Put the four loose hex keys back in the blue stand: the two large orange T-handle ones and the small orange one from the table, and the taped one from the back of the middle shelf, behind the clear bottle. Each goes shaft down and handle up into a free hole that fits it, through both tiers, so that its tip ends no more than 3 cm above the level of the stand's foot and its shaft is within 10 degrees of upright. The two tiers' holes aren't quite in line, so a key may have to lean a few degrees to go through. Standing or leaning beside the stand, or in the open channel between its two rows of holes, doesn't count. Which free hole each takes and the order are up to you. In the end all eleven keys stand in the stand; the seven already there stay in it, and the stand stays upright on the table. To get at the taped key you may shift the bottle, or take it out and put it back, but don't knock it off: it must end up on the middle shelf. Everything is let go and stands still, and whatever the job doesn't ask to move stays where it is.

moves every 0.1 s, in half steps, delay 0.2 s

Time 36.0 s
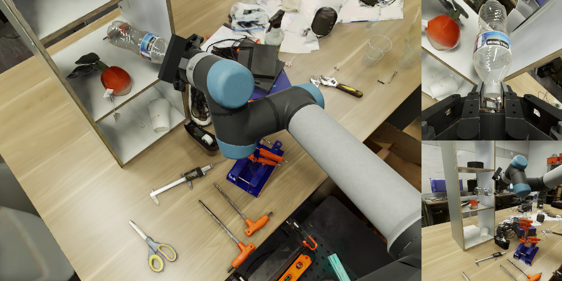C562 R477647391459556572537439570023

R497504503
R499504502
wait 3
R494502479
R479512423501500498490
R465528341503500495490
R462546257504498493490
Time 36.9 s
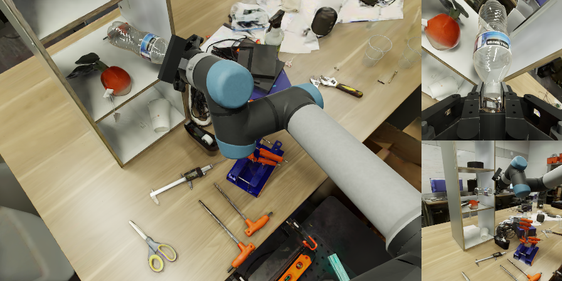C562 R477648390459557571537439570023

R470540283503498495490
R486552239505498494490
R497538304505498494490
R516552270507498494490
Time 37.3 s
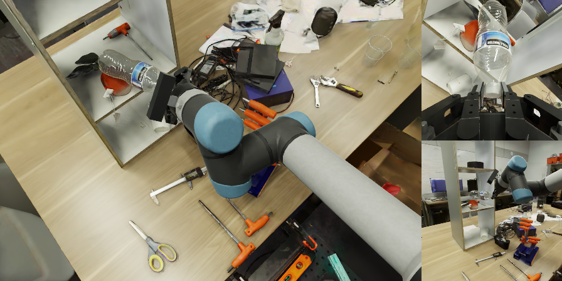C562 R472652368460557572536437569023

R537560255507498496490
R536550301507500496490
R547550310508500498490
R543540353506500498490
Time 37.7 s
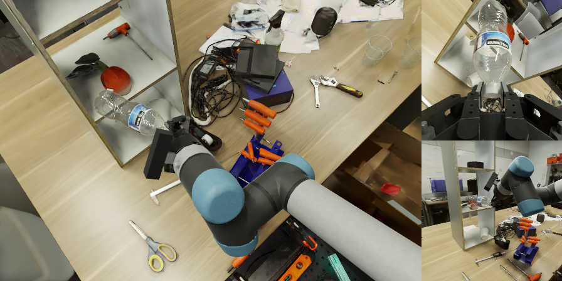C562 R473658341461556573534435568023

R534528398
R522518435
R514510464
R507504481
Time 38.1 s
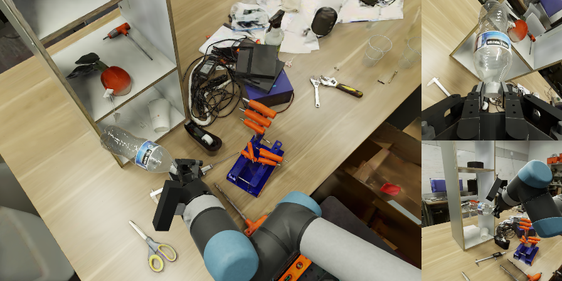C562 R478663323461555574533433567023

R505502490
R502500493
R503500495
hold
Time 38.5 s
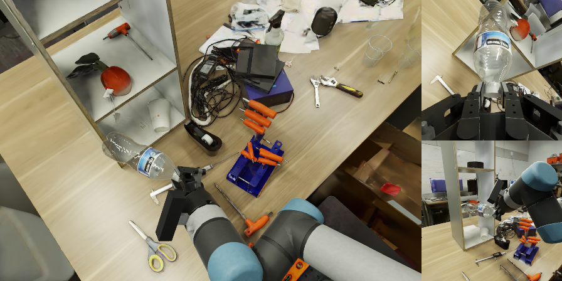C562 R479664320461555574533433566023

hold
hold
hold
hold
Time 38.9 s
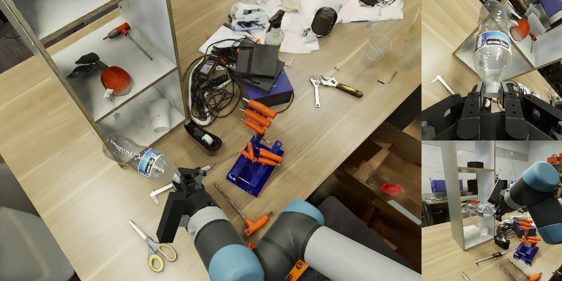C562 R479664319461554574533433566023

R493500504
R479506513
R456514522
R429526534498500501490
R398542543
R369562552497500503490
R343588556
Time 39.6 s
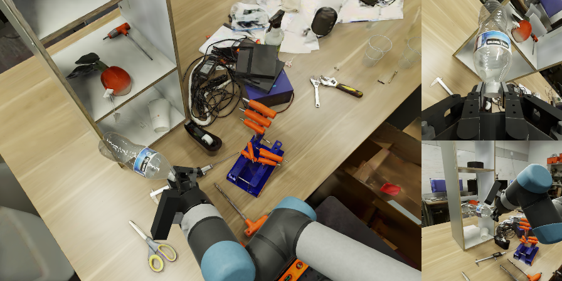C562 R475666321461555574533433567023

R322616554495500506490
R308648548495500506490
R300678537495500506490
R347648525
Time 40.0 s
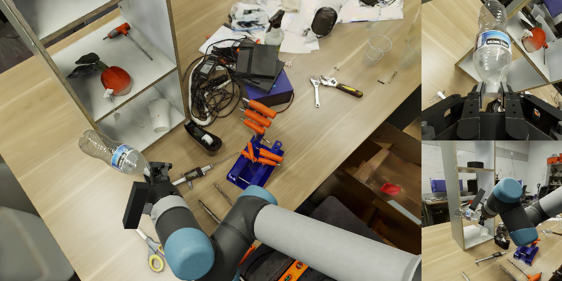C562 R457675327461555573534434568023

R352668513
R358690501497502503490
R357718489
R390678487
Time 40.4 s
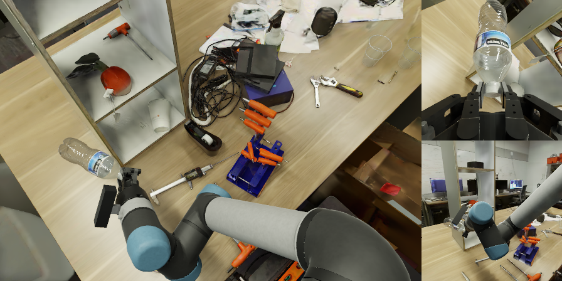C562 R437694331460556572535436569023

R397690477497500503490
R411696468
R419702462499500504490
R431698458
